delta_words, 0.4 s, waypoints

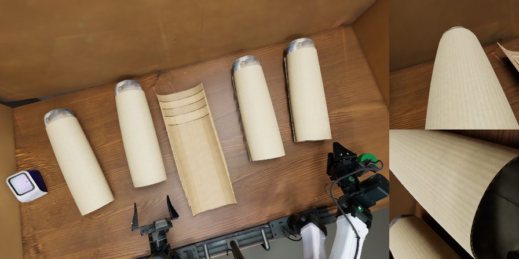R 500 878 63, -5 50 86, 15 86 -49, 62. L -145 847 -116, -21 5 98, 94 27 19, 103. Camera 1034, 0 99 16, 100 0 0

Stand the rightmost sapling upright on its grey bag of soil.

R left 15 down 41 away 2 tipaway 1 cw 2 tipleft 7 close 1 L right 0
